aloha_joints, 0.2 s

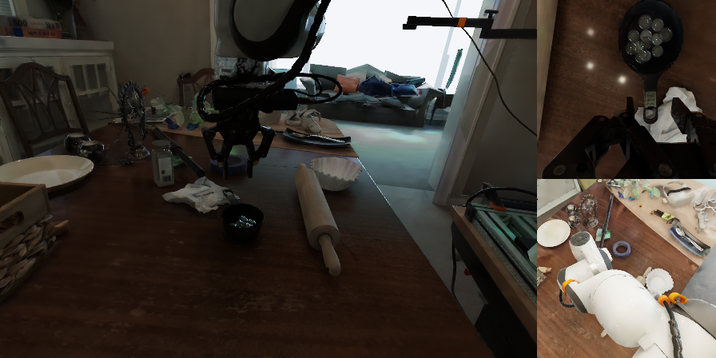R joints 28 29 -29 -108 18 133 48, 632 11 94, 0 1 -100, 86 51 0, 46. Camera 459 529 326, 19 -89 -41, -97 -23 6
[0.481, 0.500, -0.500, -1.890, 0.322, 2.328, 0.845, 0.52]

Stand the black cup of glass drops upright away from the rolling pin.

[0.476, 0.522, -0.505, -1.851, 0.320, 2.306, 0.851, 0.52]
